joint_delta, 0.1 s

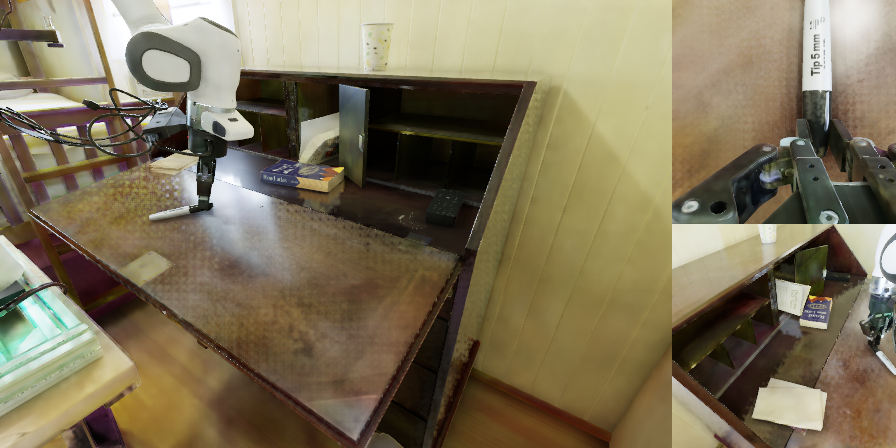R joints -9 8 -7 -149 21 146 7, 378 -77 1, -12 23 -97, 66 75 9, 21. Camera -6 -693 294, 73 50 -47, 56 -83 0

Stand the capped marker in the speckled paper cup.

R502423491511446427547479
